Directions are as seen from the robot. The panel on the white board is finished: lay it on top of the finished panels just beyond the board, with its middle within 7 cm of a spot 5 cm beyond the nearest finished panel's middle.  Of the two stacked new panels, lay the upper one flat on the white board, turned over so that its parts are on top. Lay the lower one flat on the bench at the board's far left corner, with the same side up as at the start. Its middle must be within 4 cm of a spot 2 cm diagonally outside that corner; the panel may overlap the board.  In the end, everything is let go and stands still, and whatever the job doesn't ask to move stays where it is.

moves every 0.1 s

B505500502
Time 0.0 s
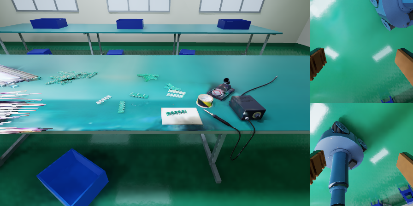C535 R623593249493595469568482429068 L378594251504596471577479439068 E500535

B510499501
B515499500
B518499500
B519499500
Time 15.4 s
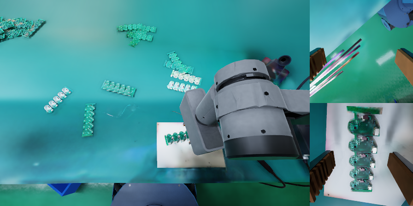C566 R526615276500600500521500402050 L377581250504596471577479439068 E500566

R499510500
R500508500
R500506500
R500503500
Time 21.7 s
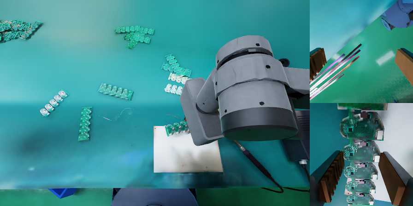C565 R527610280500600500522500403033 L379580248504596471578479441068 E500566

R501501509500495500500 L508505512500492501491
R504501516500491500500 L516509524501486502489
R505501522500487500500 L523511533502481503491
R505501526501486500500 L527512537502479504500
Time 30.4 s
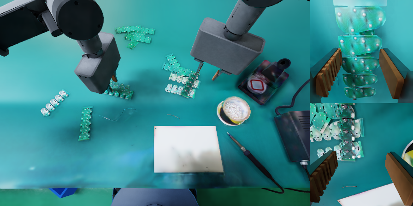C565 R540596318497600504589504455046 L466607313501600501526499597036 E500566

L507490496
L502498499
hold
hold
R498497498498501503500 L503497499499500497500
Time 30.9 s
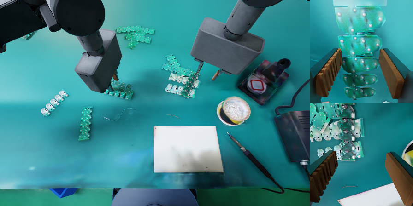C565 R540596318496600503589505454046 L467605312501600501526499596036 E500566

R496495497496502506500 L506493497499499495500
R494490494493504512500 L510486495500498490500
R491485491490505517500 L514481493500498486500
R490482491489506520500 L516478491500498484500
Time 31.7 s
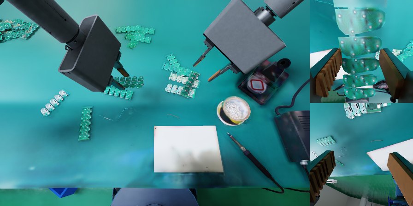C565 R532582310447582480570530436050 L480588305542591500518491598036 E500566

R491481491488506520500 L517476491500498483500
R490481490488506520500 L516476492499497483500
R489481490488507521500 L516476492499498483500
R490481490489506521505 L517475491500498483500
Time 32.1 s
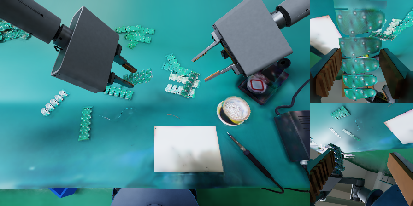C565 R528575306425561474555536425050 L487579302562579501513488598036 E500566

R491481490489506520505 L517475491500497484500
R491481490488507520500 L516476492500497484500
R491481491488507521500 L517476492500498483500
R491480491488506521500 L517476492499498483500
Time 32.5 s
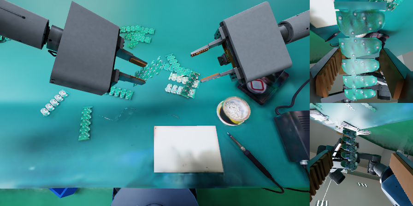C565 R524566302408530474536537414055 L495568298580560504506485599036 E500566

R491481491488506520500 L516476491499498483500
R491482491488506520500 L515477492500498484500
R492482491488506520500 L515477493499497485500
R492481491488507520505 L510485495499498490500
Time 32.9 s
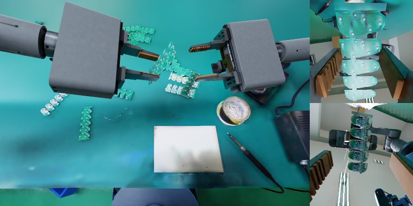C565 R519557297402492481516527405056 L502557294592538507499486599036 E500566

R491482491487507520505 L506491497500499494500
R489484493489505517500 L503496498500500497500
R486486494492504514500
R482488496495502508500
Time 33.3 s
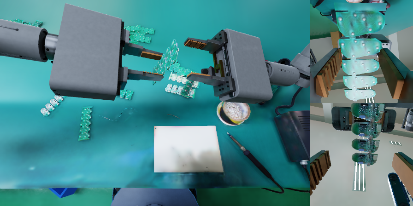C565 R514550294406467492503516401059 L503555293594534507498486599036 E500566

R480491497498500503500
R484494497
R489496498
R495498500
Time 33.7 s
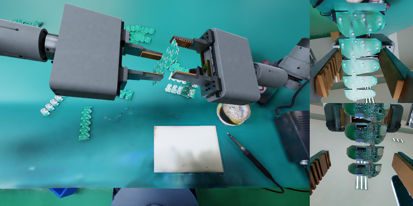C565 R508548293407465492503514401059 L503555293594534507498486599036 E500566

hold
hold
hold
R498498498
R496497497
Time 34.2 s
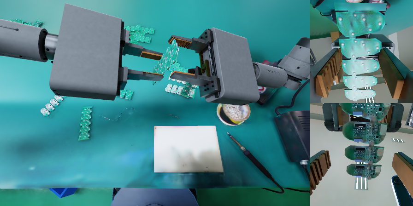C565 R507547293407465492503514401059 L503555293594534507498486599036 E500566

R495497498
R494497499
R496498499500500500495
R499499499500500500495
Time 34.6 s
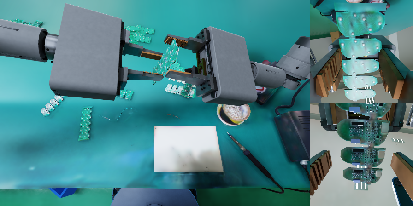C565 R505546292407465492503514401056 L503555293594534507498486599036 E500566

R500500500500500500491
R500500500500500500491
R500500500500500500491
R500500500500500500491
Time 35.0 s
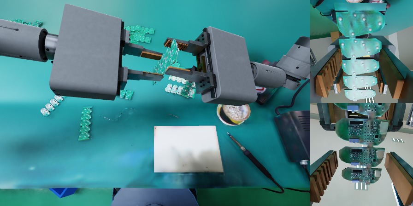C565 R505546292407465492503514401044 L503555293594534507498486599036 E500566

R500500500500500500491
R500500500500500500491
R500500500500500500491
R500500500500500500491
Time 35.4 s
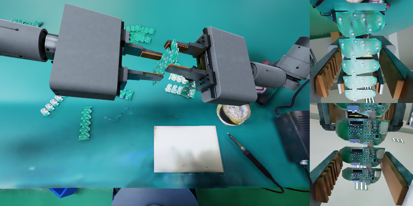C565 R505546292407465492503514401036 L503555293594534507498486599036 E500566

R500500500500500500491
R500500500500500500495
R500500500500500500495
R500500500500500500495
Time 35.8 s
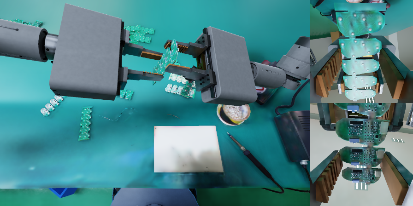C565 R505546292407465492503514401036 L503555293594534507498486599036 E500566

R500500500500500500505
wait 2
L500500500500500500514
hold
L500500500500500500491
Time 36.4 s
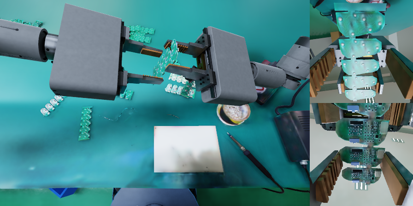C565 R505546292407465492503514401036 L503555293594534507498486599049 E500566

L500500500500500500491
hold
hold
hold
hold
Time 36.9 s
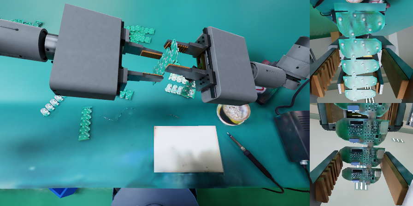C565 R505546292407465492503514401036 L503555293594534507498486599040 E500566

R501501500 L499500500500500500512
L497499500500500500512
R505504500500500498500 L491497499
R509508499500500496500 L486496499
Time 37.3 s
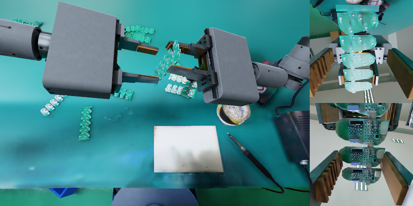C565 R507547292406467492503514401036 L501554294594534507497486599052 E500566

R509515497501501489500 L483501502500500504500
R508521495501501483500 L480507504500501507500
R507526493502500479500 L481517507501502512500
R505529492503500476500 L482524510501502516500
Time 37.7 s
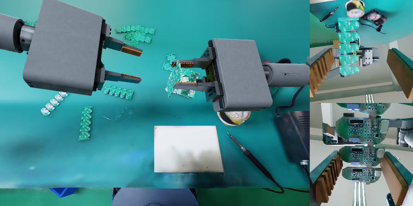C565 R509557289401493492507513401036 L492559296588546506501486599052 E500566

R505528491503500475500 L482528511500502517500
R505528491504500475500 L483530511500502518500
R505529492504500475500 L483529511501503518500
R505528492503500475500 L483529511501503518500
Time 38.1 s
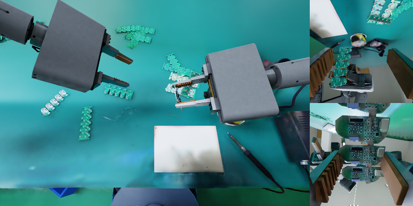C565 R511568285404527492512512401036 L486570300575566503508486599052 E500566

R505528492504500475500 L483529511500502518500
R505529491504500475500 L483529512500502518500
R505528490503499475500 L483529511501503518500
R505528491503499475500 L483529510501503518500
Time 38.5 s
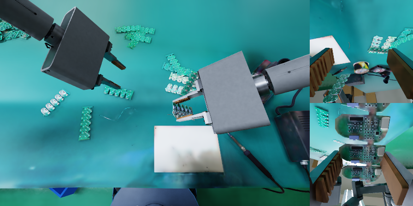C565 R514581281421561494516510402036 L478583305554584502515489598052 E500566

R505528491503499476500 L483529511500503518500
R505528491503499475500 L483529511500503518500
R505528490502499475500 L483529511501502518500
R504528490502499475500 L483529510501503518500
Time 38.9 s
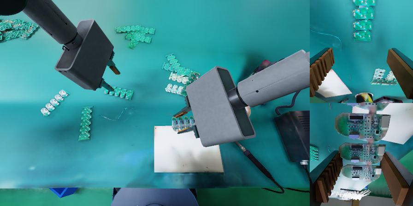C565 R516593277449586495520506402036 L470596310529596501521493598052 E500566

R504527489502499475500 L483528510500503517500
R505527489502499475500 L484527511500502517500
R503527488502499477500 L488521508500502513500
R504527489501499478500 L493514504500502509500
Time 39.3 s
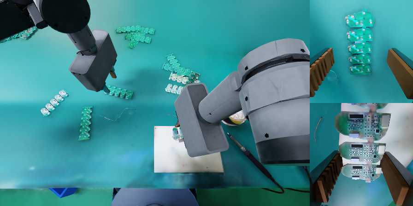C565 R519604273485599499521503402036 L464607315505600500526498597052 E500566

R502525490500499486500 L496507502500501505500
R499524489500499492500 L500502500
R500522492500500496500
R500520494
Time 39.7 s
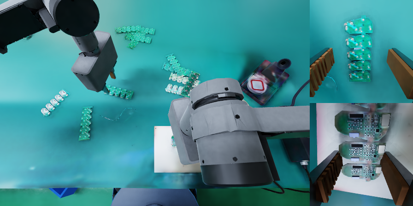C565 R519615270500600500522500402036 L462609315501600500526500597052 E500566

R501515496
R501509498
R500504499
hold
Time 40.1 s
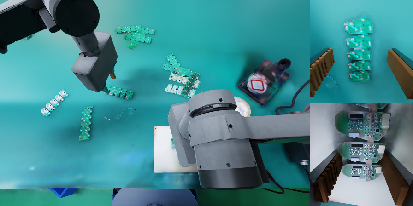C565 R519619269500600500522500403036 L462609315501600500526500597052 E500566

hold
hold
R501501500500500500514
R500501500500500500509
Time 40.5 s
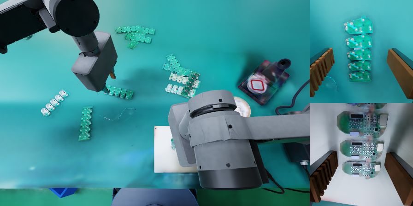C565 R519619269500600500522500403046 L462609315501600500526500597052 E500566

hold
hold
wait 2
R500494500500500500504 L500501500
R500489500
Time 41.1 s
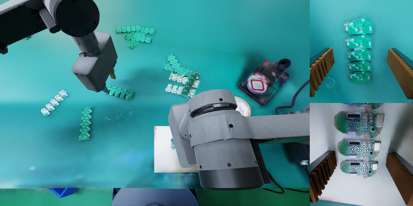C565 R519619268500600499522499403048 L462609315501600500526500597052 E500566

R504479501 L501505499
R507471502 L503510498500499500500
R521470506 L503512497
R534469509 L503513497500499500500
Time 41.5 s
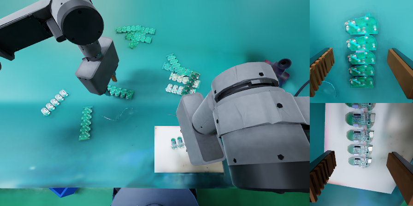C565 R526606270500600499522499403049 L463613314500600500525500597052 E500566

R540469510 L501511499
R541469511 L500509500
R541469511 L500508500
R541469511 L501508500
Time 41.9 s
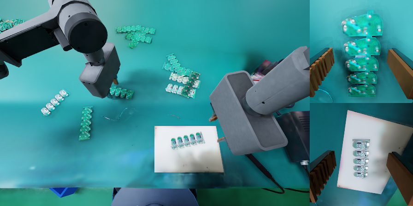C565 R543593274500600499522499403049 L463617314500600500525500597052 E500566

R533476508 L501507500
R524483506 L500505500
R511491503 L500502500
R502498501
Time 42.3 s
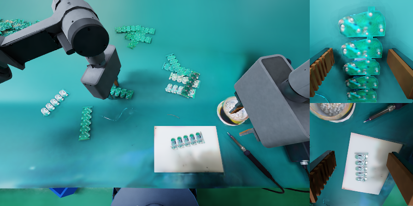C565 R552587276500600499521499402049 L463619314500600500525500597052 E500566

hold
hold
L500500500500500500495
L500500500500500500495
L500500500500500500491
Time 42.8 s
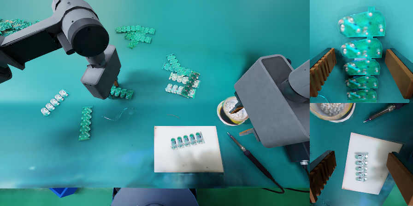C565 R552587276500600499522499402049 L463619314500600500525500597046 E500566

L500500500500500500491
L500500500500499500491
L500500500500500500491
L500500500500500500491
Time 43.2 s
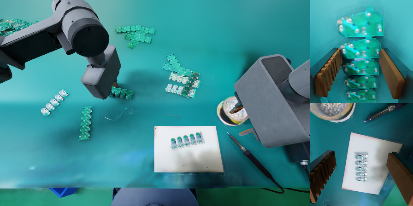C565 R552587276500600499522499402049 L463619314500600500525500597036 E500566

L500500500500500500491
L500500500500500500495
L500500500500500500495
L500500500500500500495
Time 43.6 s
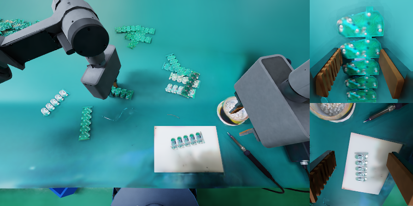C565 R552587276500600499522499402049 L463619314500600500525500597036 E500566

L500500500500500500505
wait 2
L500496500
L500492500
L503488498500503500500
L506485495500507500500
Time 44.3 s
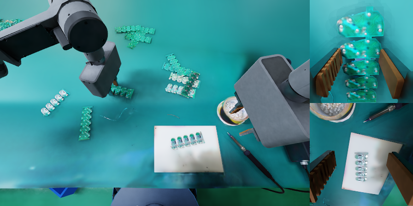C565 R552587276500600499522499402049 L464616314501600500526500597036 E500566

L512489490500515500500
L517495486500521500500
L520498484500523500500
L521499483500524500500
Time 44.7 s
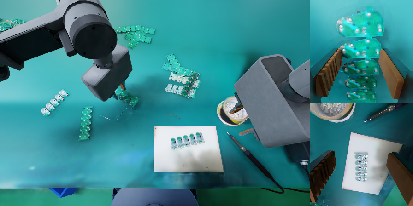C565 R552587276500600499522499402049 L472613308501600500557500582036 E500566

L521500483500524500500
L521500483500524500500
L521500483500524500500
L521500482500525500500
